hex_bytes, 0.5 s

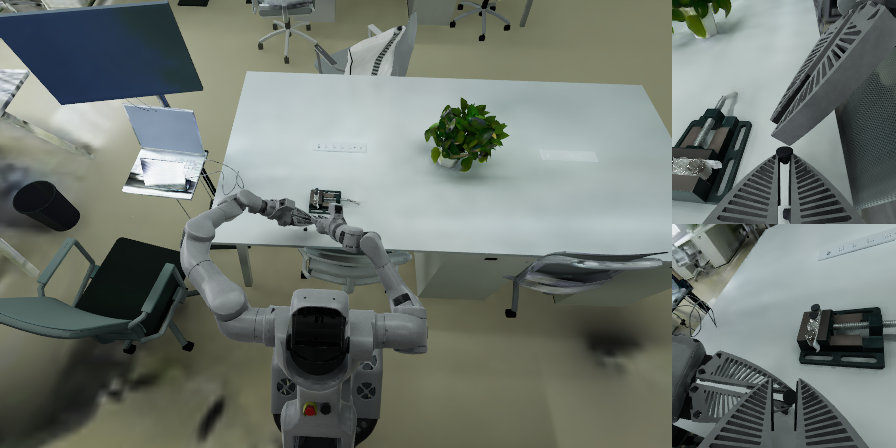R -79 1322 758, -43 65 63, 89 40 20, 24. L -106 1365 764, 75 65 9, 4 9 -100, 10. Camera 1448, 0 88 48, 100 -1 0

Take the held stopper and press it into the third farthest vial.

7EF7F185E800801801CC37E87F17DC87B86C716F29
